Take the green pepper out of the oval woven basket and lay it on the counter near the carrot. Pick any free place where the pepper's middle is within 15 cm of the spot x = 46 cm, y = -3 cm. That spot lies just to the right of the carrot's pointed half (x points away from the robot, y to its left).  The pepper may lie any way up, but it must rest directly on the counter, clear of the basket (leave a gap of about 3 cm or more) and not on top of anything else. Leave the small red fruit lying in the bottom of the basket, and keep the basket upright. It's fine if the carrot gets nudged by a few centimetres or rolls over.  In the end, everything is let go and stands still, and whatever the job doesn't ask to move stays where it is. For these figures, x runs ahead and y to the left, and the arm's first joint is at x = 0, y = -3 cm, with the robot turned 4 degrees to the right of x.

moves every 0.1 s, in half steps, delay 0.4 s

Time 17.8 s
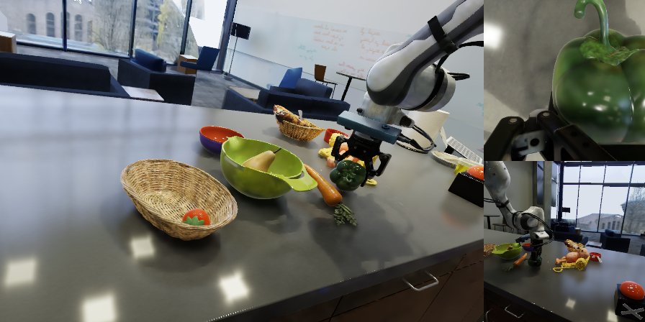C523 R594571422501600500425500566073e623435333

R497508511
R497506511
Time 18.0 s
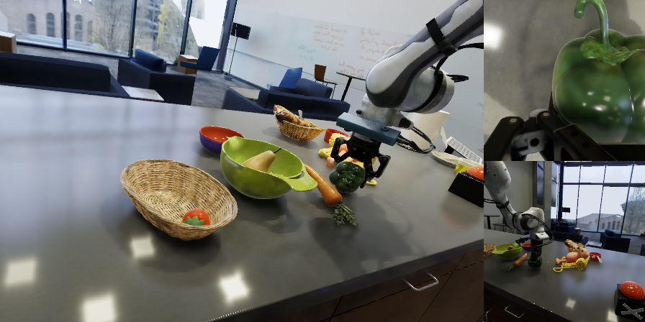C523 R594572422501600500425500566073e623435333

R496506510
R493502510
R493500507
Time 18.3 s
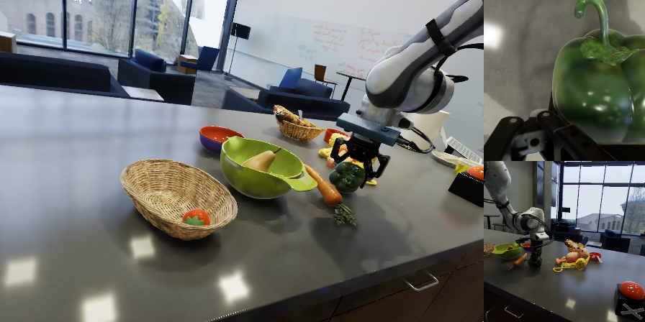C523 R594572422501600500424500566073e623435334

R494500506
hold
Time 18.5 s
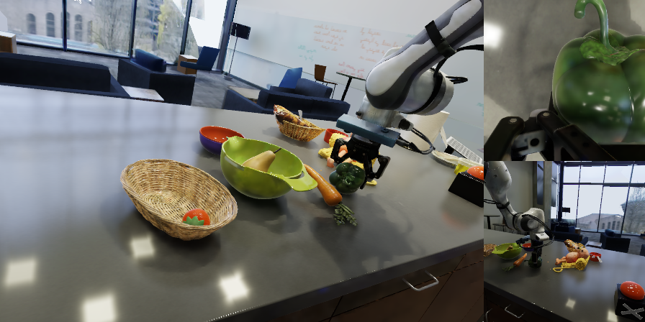C523 R595573422501600500424501565073e623435334

hold
hold
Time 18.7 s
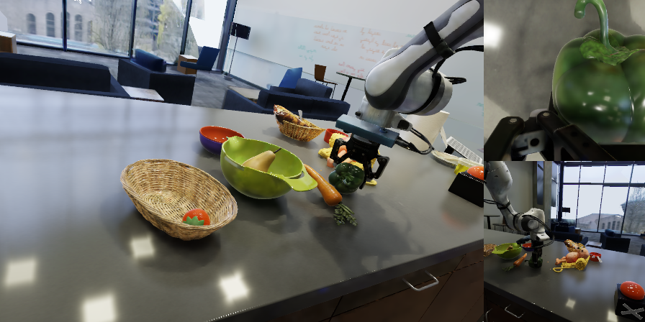C523 R594573423501600500424500565073e623436335

R501498496
R501498496
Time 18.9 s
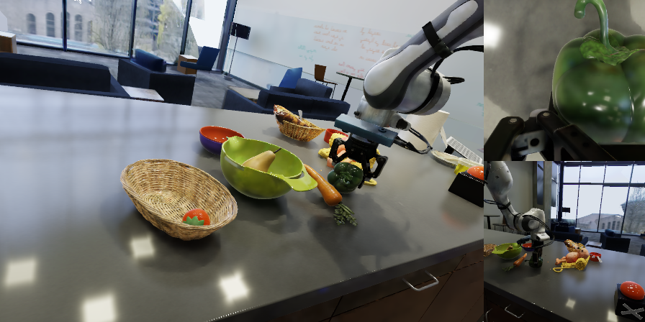C523 R594573424501600501424500565073e623436335

R501498496
R501498496
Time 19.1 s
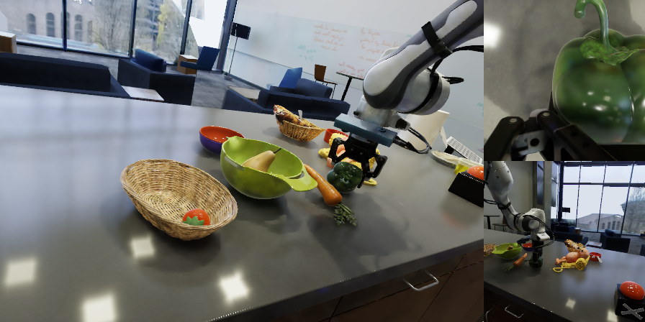C523 R593573424501600501424500565073e623436336

R501498496
R501498496
R501498496
R501498496
R501498496
R501498496
R501498496
hold
R503498497500500500515
R501498499500500500515
R501498499500500500515
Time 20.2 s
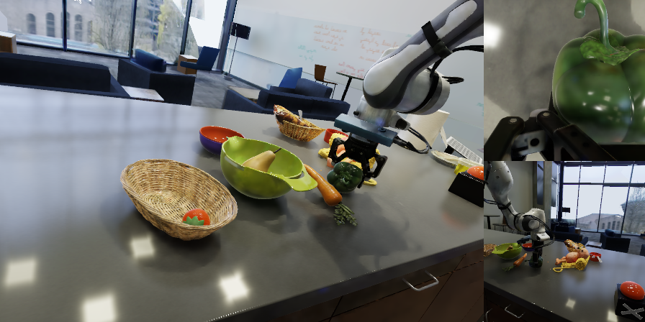C523 R593573424501600500424500565073e623436336

R500498500500500500509
hold
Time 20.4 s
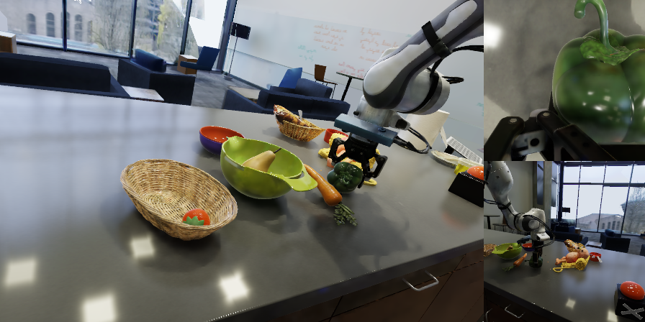C523 R594573424501600500424501565073e623436336

hold
hold
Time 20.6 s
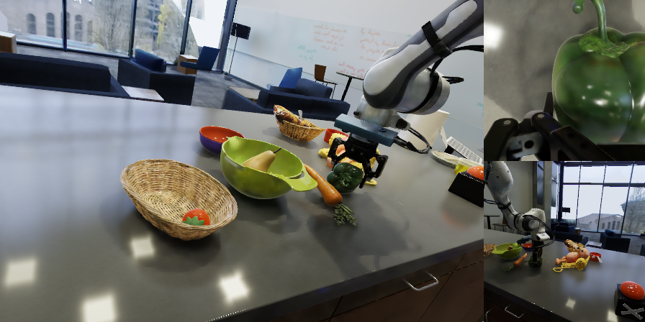C523 R594573423501600500424501565088e623436336

hold
hold
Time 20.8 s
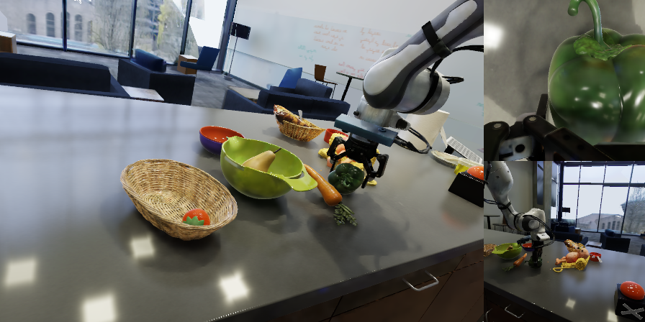C523 R594573423501600500424501565088e623436336

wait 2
R500476500
R500450500
R500406500
R500372500
R497346500
